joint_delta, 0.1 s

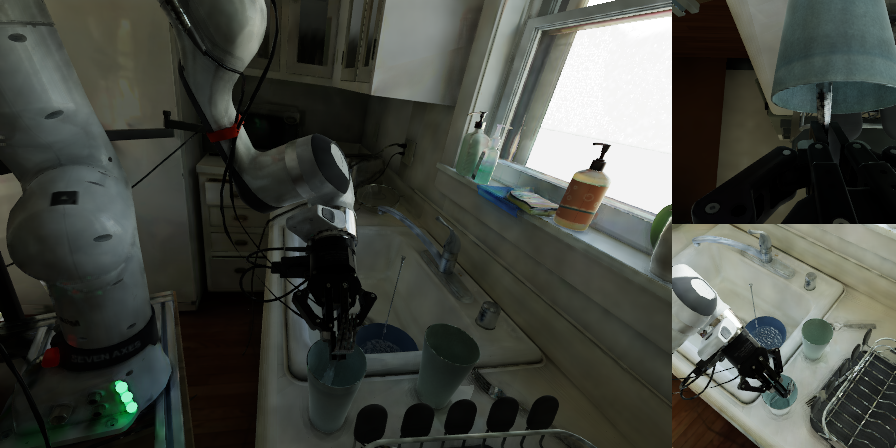R joints 4 -12 -8 -157 -60 105 145, 277 -221 155, -32 -79 -53, 94 -35 -4, 9. Camera 96 -463 490, 48 77 -42, 87 -48 12

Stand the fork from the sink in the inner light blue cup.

R495518495492475529537491
